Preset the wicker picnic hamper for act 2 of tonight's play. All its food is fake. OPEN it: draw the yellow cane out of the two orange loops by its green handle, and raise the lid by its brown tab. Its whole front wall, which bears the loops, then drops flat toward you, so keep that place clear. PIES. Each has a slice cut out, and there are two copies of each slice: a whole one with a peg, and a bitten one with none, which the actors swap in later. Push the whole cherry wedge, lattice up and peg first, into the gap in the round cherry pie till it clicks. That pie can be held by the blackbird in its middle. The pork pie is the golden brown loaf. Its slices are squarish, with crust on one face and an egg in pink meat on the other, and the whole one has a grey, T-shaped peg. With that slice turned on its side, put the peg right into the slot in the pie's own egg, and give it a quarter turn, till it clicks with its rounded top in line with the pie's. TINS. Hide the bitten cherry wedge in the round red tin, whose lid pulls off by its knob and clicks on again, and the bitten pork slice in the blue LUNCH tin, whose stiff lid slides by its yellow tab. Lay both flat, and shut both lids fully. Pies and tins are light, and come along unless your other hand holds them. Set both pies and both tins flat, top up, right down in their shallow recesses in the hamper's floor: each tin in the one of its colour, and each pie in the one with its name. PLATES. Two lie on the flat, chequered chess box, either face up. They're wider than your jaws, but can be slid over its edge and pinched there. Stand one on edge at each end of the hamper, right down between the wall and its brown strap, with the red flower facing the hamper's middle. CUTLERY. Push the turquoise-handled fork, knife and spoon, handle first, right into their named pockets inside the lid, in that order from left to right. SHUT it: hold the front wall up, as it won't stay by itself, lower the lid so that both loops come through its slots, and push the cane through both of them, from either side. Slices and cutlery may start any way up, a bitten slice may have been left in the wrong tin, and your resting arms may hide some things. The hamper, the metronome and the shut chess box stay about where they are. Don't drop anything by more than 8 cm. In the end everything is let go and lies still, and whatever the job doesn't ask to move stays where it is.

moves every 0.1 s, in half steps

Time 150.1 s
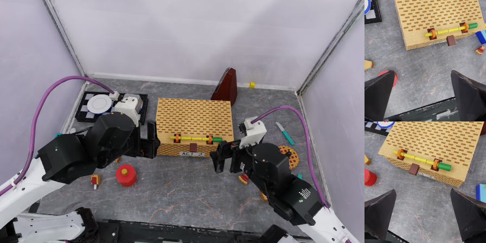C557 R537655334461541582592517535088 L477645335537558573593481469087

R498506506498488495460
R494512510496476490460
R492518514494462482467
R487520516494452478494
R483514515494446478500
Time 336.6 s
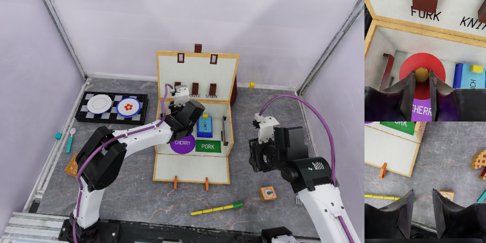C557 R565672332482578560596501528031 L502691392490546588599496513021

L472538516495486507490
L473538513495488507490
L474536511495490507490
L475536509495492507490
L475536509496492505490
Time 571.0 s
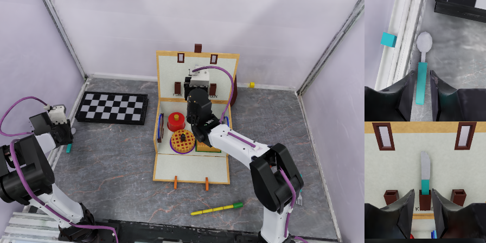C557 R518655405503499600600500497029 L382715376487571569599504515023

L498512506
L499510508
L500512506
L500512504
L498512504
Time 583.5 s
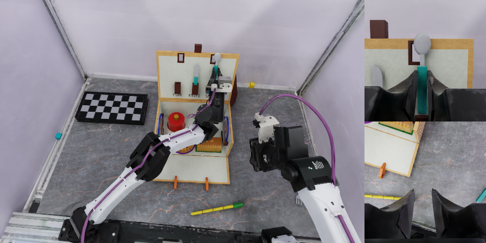C557 R565671332483578560596501527030 L537648412505447585600501495014

L500500496
hold
L495500502
L495498502
L496496500
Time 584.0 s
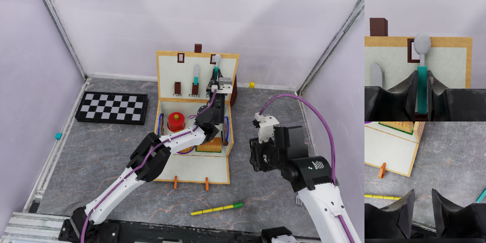C557 R565671332483578560596501527030 L537649412505448585600501495014

L496494500
L496492500
L496490500
L497490501
L497494501
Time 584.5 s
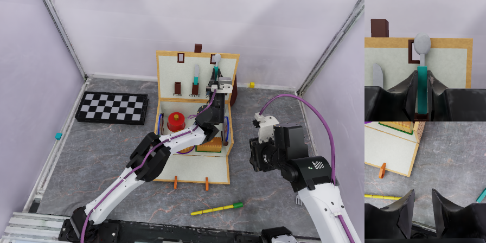C557 R565671332483578560596501527030 L537649412505448585600501495014

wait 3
L499502502
L499504502501500503490
L499504502
L501504503
L502504501
L502504501
L504504502
L504504502
L504504502
L504504502
L504504502
L504504502
L504504502
L502504501
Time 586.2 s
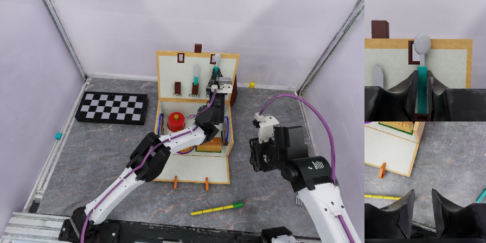C557 R565671332483578560596501527030 L537648411505447585600501495014

L502504501
L502506501
L502506501
L500506500
L498510499500498500490
L496514498
L496524494501498498490
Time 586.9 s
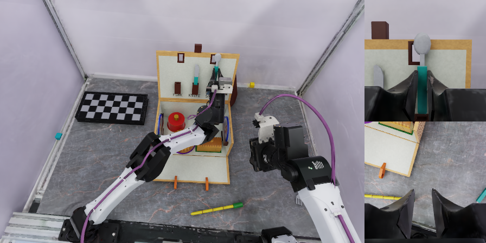C557 R565671332483578560596501527030 L537648411505447584600501495014

L498538488
L501548487
L503554488
L502552490
L506560492
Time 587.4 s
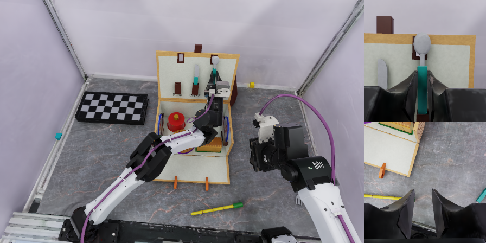C557 R565671332483578560596501527030 L535650410503444583600499496014

L509568493
L511574494493500506490
L515580495492500508490
L517586496490500509490
L518592499487498510490
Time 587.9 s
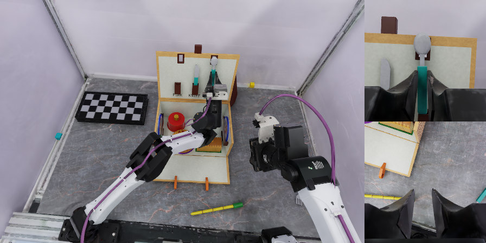C557 R565671332483578560596501527030 L534650409502441581600497495014

L520592500487498510490
L519592501485498511490
L521594502484498513490
L522594505484498513490
L521594507481496514490
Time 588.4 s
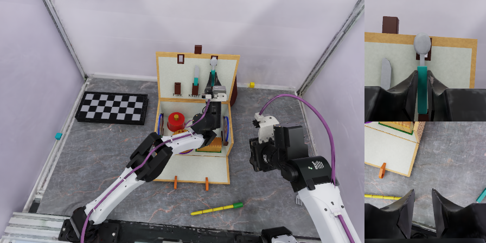C557 R565671332483578560596501527030 L534650408502439580600495494014

L521594507481496514490
L521592507481496514490
L522588509481498514490
L522586514479498515490
L524586516478498517490
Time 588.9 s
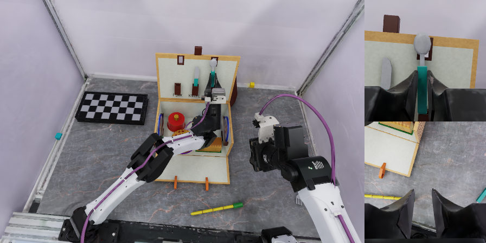C557 R565671332483578560596501527030 L533650406501437578600494494014

L524588516478498517490
L524586516478498517490
L524586516478498517490
L524586516478498517490
L524586516478498517490
L524586516478498517490
L524586516478498517490
L500500500500500500490
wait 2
L501504503
L500500504
L500494504496500500490
L501486507493500501490
L503480508492500503490
L506472511490500504490
L510466513486500507490
L512458514485498509490
L512450514485498509490
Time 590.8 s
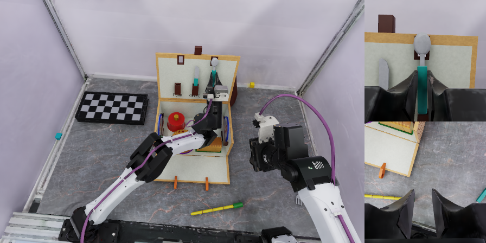C557 R565671332483578560596501527030 L535650408503442581600499495014

L512444512486498507490
L511438509490498504490
L502428501
L494410493506502490490
L493408486511504485490
